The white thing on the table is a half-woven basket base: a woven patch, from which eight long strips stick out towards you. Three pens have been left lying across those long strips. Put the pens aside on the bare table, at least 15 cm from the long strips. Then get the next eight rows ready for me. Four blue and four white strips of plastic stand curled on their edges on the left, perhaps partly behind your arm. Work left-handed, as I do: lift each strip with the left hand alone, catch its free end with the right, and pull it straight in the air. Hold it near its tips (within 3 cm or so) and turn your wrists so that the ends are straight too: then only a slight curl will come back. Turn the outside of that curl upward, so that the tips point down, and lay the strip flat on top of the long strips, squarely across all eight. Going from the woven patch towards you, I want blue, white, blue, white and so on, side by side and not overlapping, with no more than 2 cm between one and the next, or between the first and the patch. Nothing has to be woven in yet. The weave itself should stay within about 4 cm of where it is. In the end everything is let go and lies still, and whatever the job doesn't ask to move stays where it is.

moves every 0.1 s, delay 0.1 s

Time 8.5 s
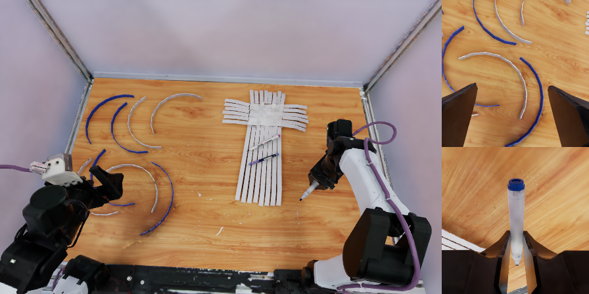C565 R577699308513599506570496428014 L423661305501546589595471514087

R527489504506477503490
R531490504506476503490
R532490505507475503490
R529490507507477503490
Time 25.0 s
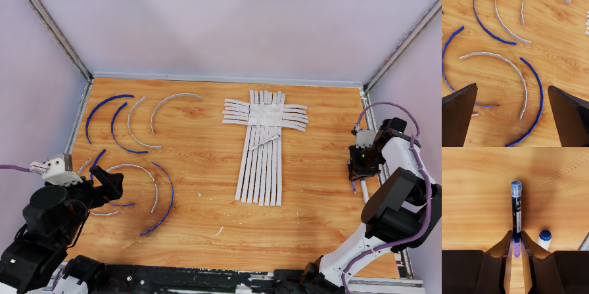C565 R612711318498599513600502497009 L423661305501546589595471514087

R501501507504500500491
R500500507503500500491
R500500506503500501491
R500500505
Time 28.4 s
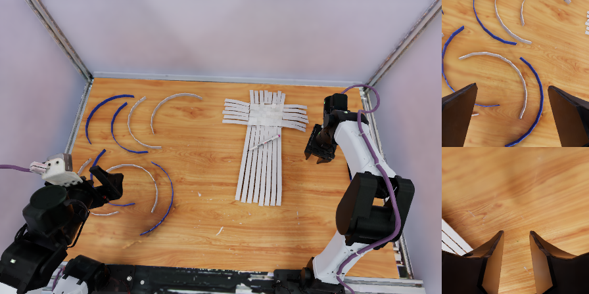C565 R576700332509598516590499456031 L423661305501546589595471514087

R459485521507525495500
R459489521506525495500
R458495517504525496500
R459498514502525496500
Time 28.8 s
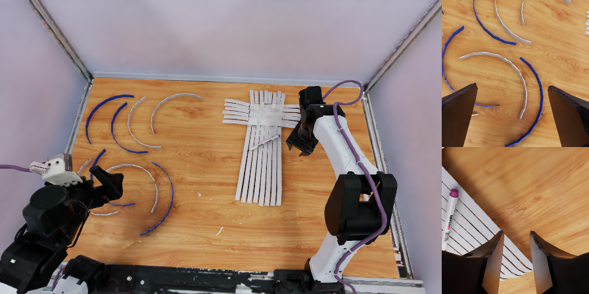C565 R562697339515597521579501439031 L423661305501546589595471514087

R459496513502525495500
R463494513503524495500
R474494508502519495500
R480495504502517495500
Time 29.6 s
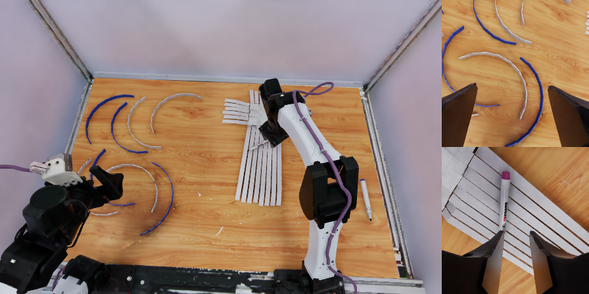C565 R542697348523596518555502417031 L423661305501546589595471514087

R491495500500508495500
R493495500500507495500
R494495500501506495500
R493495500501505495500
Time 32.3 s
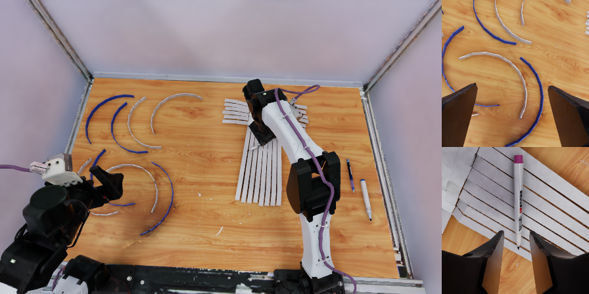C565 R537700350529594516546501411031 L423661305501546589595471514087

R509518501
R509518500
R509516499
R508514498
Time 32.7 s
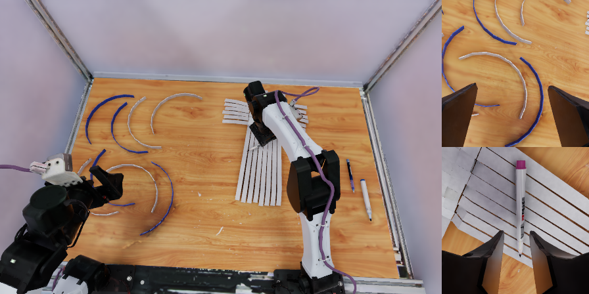C565 R537703351529594517546501411031 L423661305501546589595471514087

R508511498
R507510498
R507509497
R507509497
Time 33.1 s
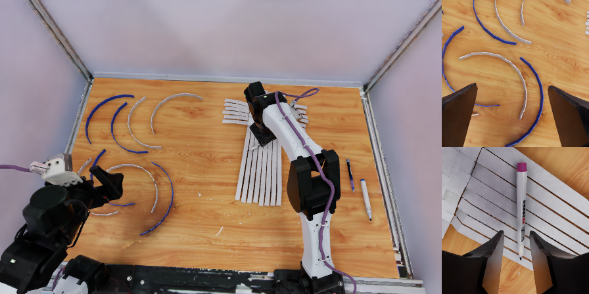C565 R538704351529594517546502411031 L423661305501546589595471514087

R506508497
R504505498
R501502499
hold
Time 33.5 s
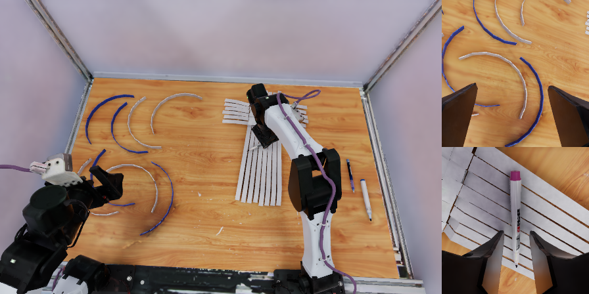C565 R540706350530594515546499411031 L423661305501546589595471514087

R498499500
R498499500
R498499500
R498499500
R498499500
R498499500
R498499500
R498499500
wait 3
R499499500500500500469
R500499500500500500469
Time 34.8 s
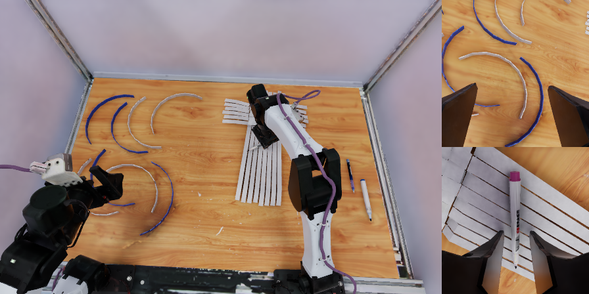C565 R540706350530594515547499412021 L423661305501546589595471514087

R500499500500500500479
R500499500500500500491
R500499500500500500491
R500499500500500500491
R502487500
R503475500501499500491
R515467501501494501491
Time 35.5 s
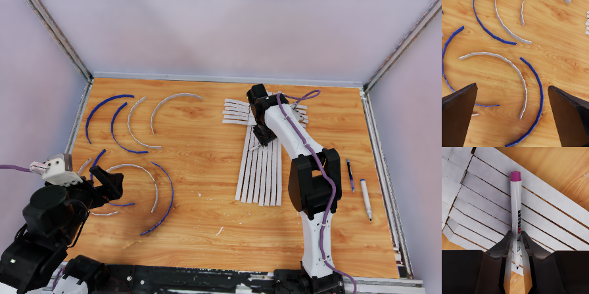C565 R540706350530594515547499412009 L423661305501546589595471514087

R527463500501490501491
R541468498501485501491
R550470499503483501491
R549476497503481501491
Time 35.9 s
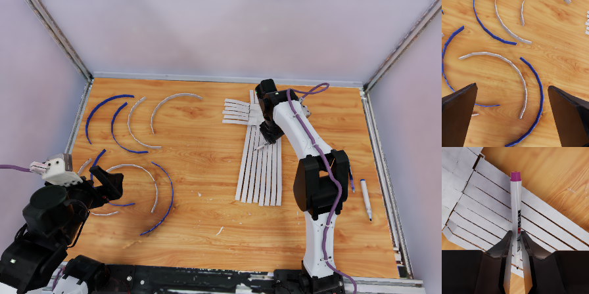C565 R547701349528595514553497415009 L423661305501546589595471514087

R545483500504479501491
R543488503505477501491
R542490504505477501491
R544487505506477501491
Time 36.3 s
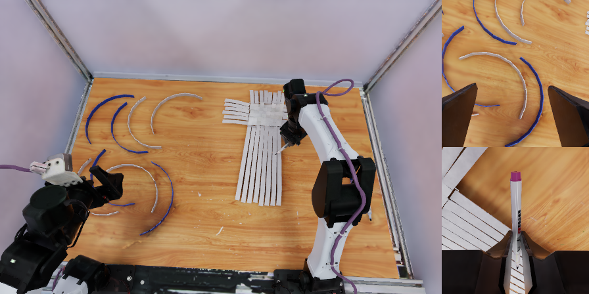C565 R564700346524596516567496426009 L423661305501546589595471514087

R545485507507477501491
R543484506507477501491
R543485506507476501491
R543486506507476501491
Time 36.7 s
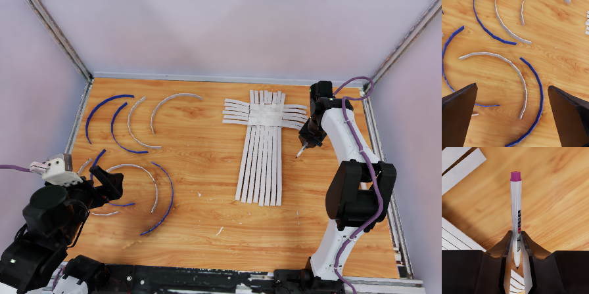C565 R576700345520596520578497437009 L423661305501546589595471514087

R543486505507476501491
R544486504507476500491
R544486504507476500491
R543486505507476500491
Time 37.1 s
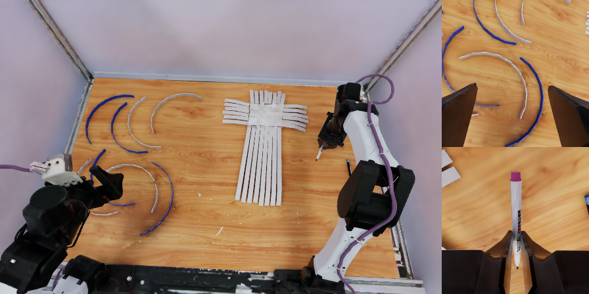C565 R590700344513596523588499452009 L423661305501546589595471514087

R544487507507476500491
R545486509507476499491
R545488511507477499491
R544498507505477500491
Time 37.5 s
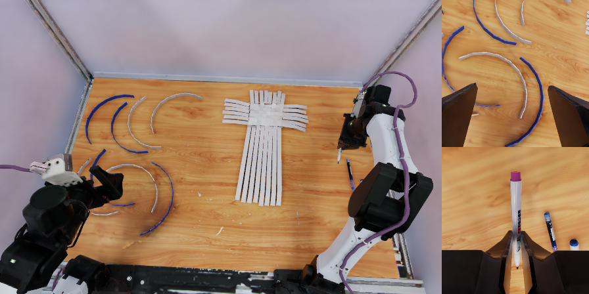C565 R605697342509595528595501469009 L423661305501546589595471514087

R542507504502477501491
R535509503502479501491
R526514504502483501491
R516515505503486501491
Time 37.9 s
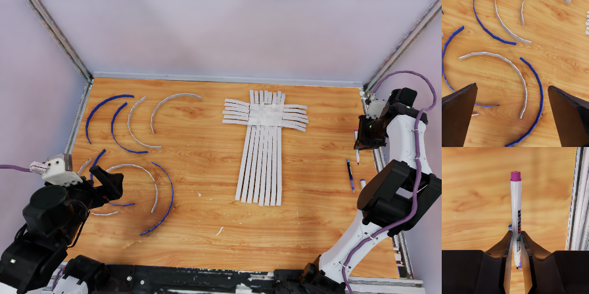C565 R618700342503595530599501485009 L423661305501546589595471514087

R510516507504488501491
R509515509505491500491
R510512509505493500491
R508511508505496500491
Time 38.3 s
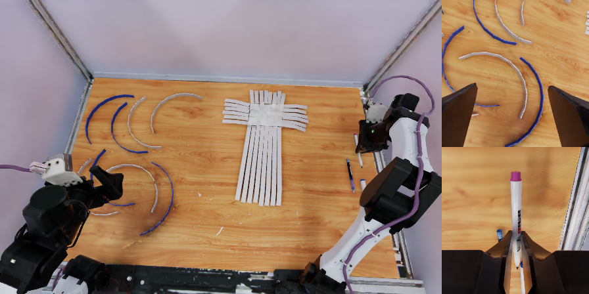C565 R621704341500596529600502494009 L423661305501546589595471514087

R506512507504497500491
R504513506504498500491
R502515505504498501491
R501516504503498501491
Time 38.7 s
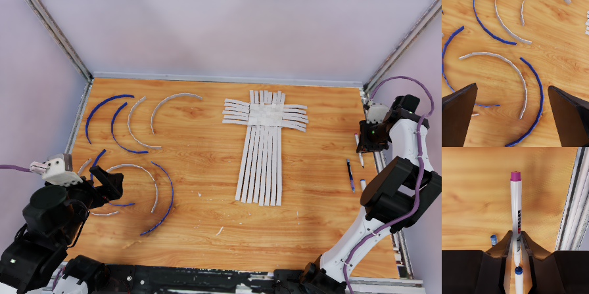C565 R622706342500595530600501496009 L423661305501546589595471514087

R502514504503498501491
R502511505503499501491
R502508504503499501491
R501507504503499501491
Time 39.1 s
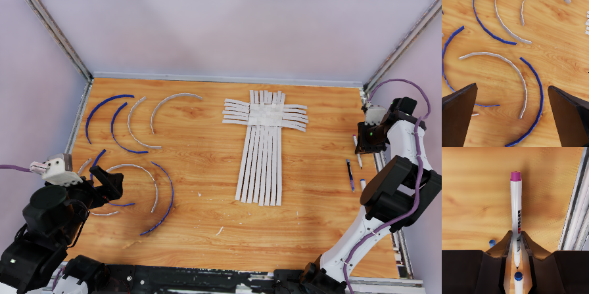C565 R622709342500595530600501497009 L423661305501546589595471514087

R501506503503499501491
R501506503503499501491
R501506502503499501491
R501504502
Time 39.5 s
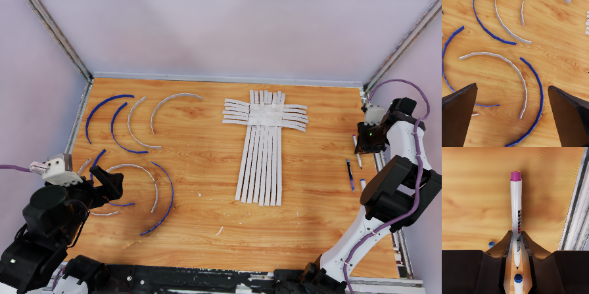C565 R622710342499595531600501497009 L423661305501546589595471514087

R502502503
R501500503
R500499502
hold
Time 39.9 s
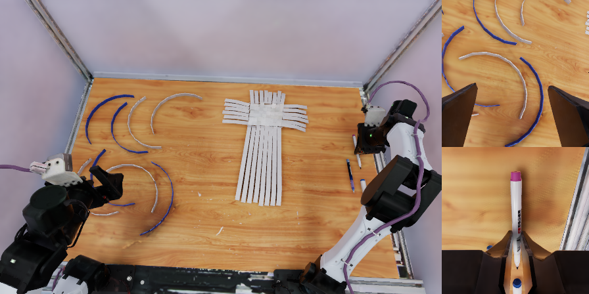C565 R623711343499594533600502498009 L423661305501546589595471514087

hold
hold
hold
R500499499499500500523 L500500500500500500460
R499499499499500500523 L500500500500500500460
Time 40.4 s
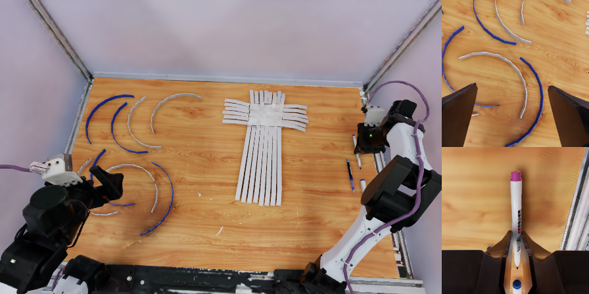C565 R623711343499594533600502498009 L423661305501546589595471514082

R500499500499500500521 L500500500500500500460
L500500500500500500475
L500500500500500500479
L500500500500500500490
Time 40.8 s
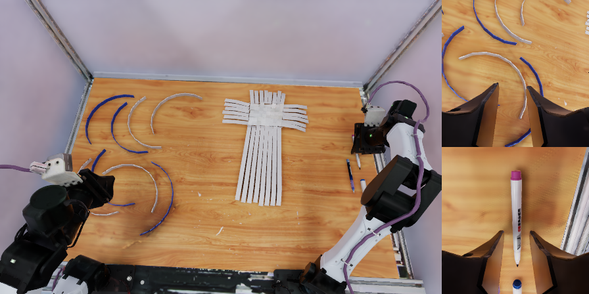C565 R623711342499594533600502498031 L423661305501546589595471514029

hold
R501498502
R501498502
R501489502 L501503502499504502500
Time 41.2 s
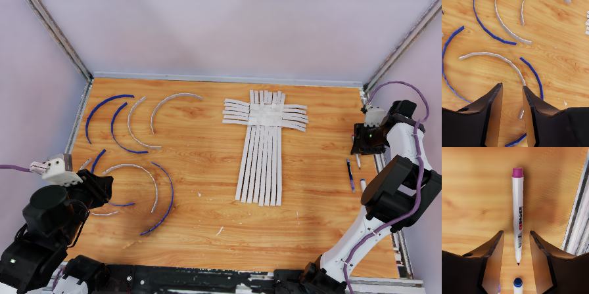C565 R622711342498595532600503498031 L423661305501546589595471514024

R501480501 L503505504499509504500
R501466501 L505510508498516507500
R501456500 L508513511498522509500
R499463498 L509512510498520508500
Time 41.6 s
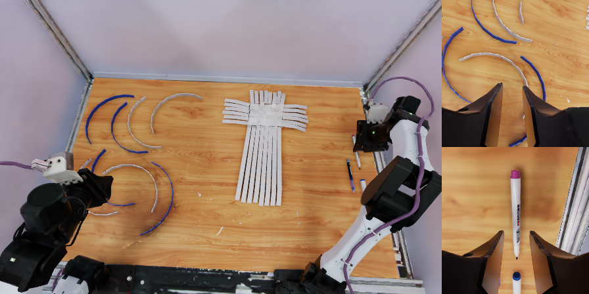C565 R623706343498594533600502498031 L422662306504548588596475509024

R498465496 L513513510498523509500
R496468493 L514511510500526509500
R497473494 L513513512500528510500
R498480496 L513515513499530511500
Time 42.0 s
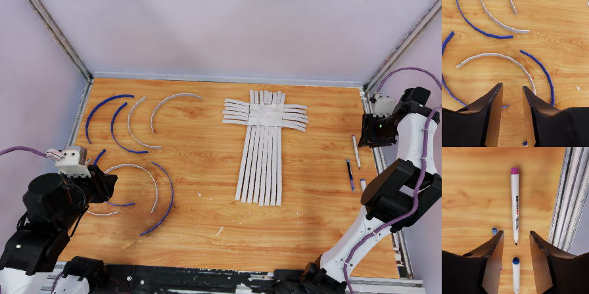C565 R623697344498595532600503498031 L424666309516552584598483492024

R498488496 L515515512499532511500
R498490496 L516513512500532511500
R499490498 L515508513502532511500
R500490499 L514503514504532511500
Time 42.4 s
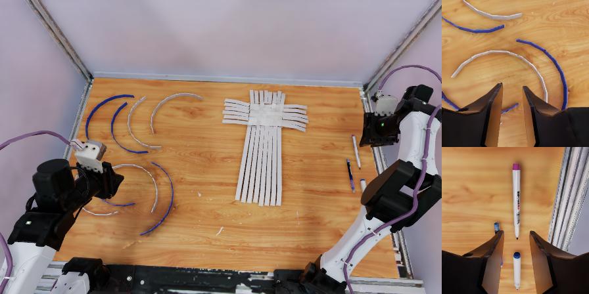C565 R623696343497595531600503498031 L427676312532563571593491465024

R500490500 L513498516505532510500
R500490500 L512497517505532510500
R500490500 L513499516504532510500
R501491500 L513503513502532510500
